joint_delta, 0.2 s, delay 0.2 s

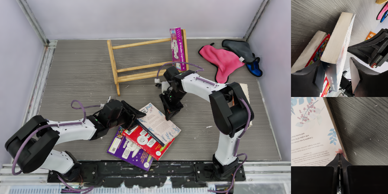R joints 28 107 69 -48 -22 3, 240 -98 37, -12 37 -92, 42 -82 -39, 0. L joints -44 81 26 16 2 -90, 227 25 62, 53 -57 -63, 46 -44 78, 44. Camera -173 -11 966, 49 1 -87, -1 -100 -2

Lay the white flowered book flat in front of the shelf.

R393502618328437524540 L511463548448508528456
